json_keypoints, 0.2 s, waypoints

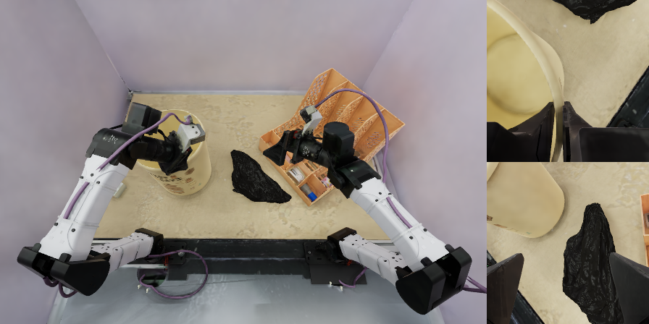R 272 -94 252, 61 72 -33, 54 -69 -48, 88. L 219 183 243, 31 -52 -79, -86 -51 0, 8. Camera -110 11 857, 48 -1 -88, 0 -100 1
{"right": {"points": [198.6, -179.8, 292.0, 243.0, -56.6, 278.5, 301.6, -131.0, 226.2]}, "left": {"points": [181.5, 245.6, 338.0, 206.5, 175.5, 242.9, 230.8, 190.0, 242.8]}}

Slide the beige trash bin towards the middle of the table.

{"right": {"points": [198.6, -179.8, 292.0, 243.0, -56.6, 278.6, 301.7, -131.0, 226.3]}, "left": {"points": [180.6, 242.5, 331.6, 208.9, 175.3, 235.8, 225.9, 185.7, 235.5]}}
